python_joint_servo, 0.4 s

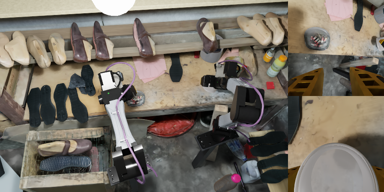R joints -30 73 30 -13 -18 -2, 279 -335 71, 62 0 -79, -31 -92 -24, 81. L joints -3 67 62 -54 30 -10, 273 135 230, 43 -52 -74, -15 -85 50, 32. Camera -264 261 1104, 49 -18 -86, -35 -94 0
right.servo_j([-0.524, 1.277, 0.530, -0.230, -0.307, -0.031])
right.gripper.move(0.081)
left.servo_j([-0.051, 1.165, 1.084, -0.941, 0.515, -0.172])
left.gripper.move(0.032)

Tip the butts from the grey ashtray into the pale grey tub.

right.servo_j([-0.511, 1.274, 0.635, -0.442, -0.478, 0.145])
right.gripper.move(0.077)
left.servo_j([-0.182, 1.140, 0.824, -0.439, 0.688, -0.443])
